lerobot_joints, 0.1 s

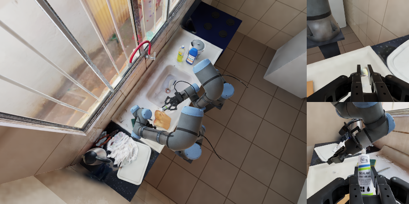R joints -30 -124 -146 78 95 -2, 352 111 265, 41 88 -23, 91 -42 1, 26. L joints -76 -110 -115 -97 120 -159, 297 352 171, -78 31 -54, 38 93 -1, 15. Camera 268 392 1474, 15 -22 -96, -84 -55 0
{"right_j1.pos": -29.9, "right_j2.pos": -124.5, "right_j3.pos": -146.4, "right_j4.pos": 77.7, "right_j5.pos": 95.0, "right_j6.pos": -2.4, "right_grip.pos": 30, "left_j1.pos": -75.9, "left_j2.pos": -109.9, "left_j3.pos": -114.9, "left_j4.pos": -96.9, "left_j5.pos": 119.5, "left_j6.pos": -159.1, "left_grip.pos": 18}

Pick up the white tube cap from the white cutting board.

{"right_j1.pos": -29.9, "right_j2.pos": -124.5, "right_j3.pos": -146.4, "right_j4.pos": 77.7, "right_j5.pos": 95.0, "right_j6.pos": -2.4, "right_grip.pos": 0, "left_j1.pos": -76.3, "left_j2.pos": -103.3, "left_j3.pos": -113.3, "left_j4.pos": -98.1, "left_j5.pos": 112.2, "left_j6.pos": -155.2, "left_grip.pos": 0}
